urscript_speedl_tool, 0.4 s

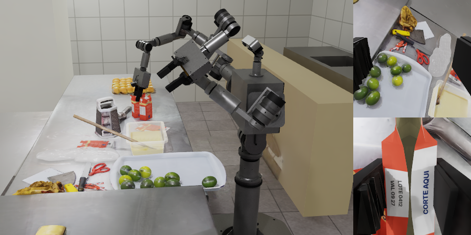R -226 660 2131, -23 97 -11, -43 0 90, 32. L -38 354 1349, -80 60 -9, -39 -39 83, 72. Camera 774, 0 34 94, 100 0 0

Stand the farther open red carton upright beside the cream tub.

speedl(in_tool([0.033, 0.026, -0.105, 0.00, 0.00, 0.00]), a=5) # right
rq_move(173) # right
speedl(in_tool([0.000, 0.000, 0.000, 0.00, 0.00, 0.00]), a=5) # left
rq_move(0) # left
